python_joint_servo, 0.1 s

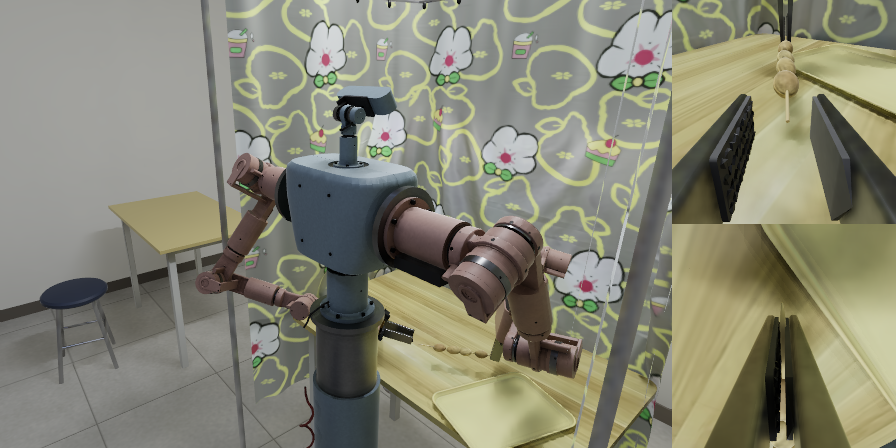R joints -61 90 76 -89 17 119 77, 399 -186 66, -9 12 -99, -83 -56 0, 1. L joints -56 -79 143 -108 8 0 14, 262 21 83, 56 -81 -19, -82 -57 -1, 30. Camera -629 -745 834, 59 74 -33, 78 -62 0
right.servo_j([-1.071, 1.579, 1.320, -1.553, 0.289, 2.081, 1.335])
right.gripper.move(0.001)
left.servo_j([-0.978, -1.377, 2.504, -1.886, 0.134, 0.005, 0.246])
left.gripper.move(0.030)

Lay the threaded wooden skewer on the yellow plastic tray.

right.servo_j([-1.084, 1.584, 1.369, -1.574, 0.261, 2.091, 1.258])
right.gripper.move(0.000)
left.servo_j([-0.978, -1.377, 2.504, -1.887, 0.134, 0.006, 0.246])
left.gripper.move(0.031)
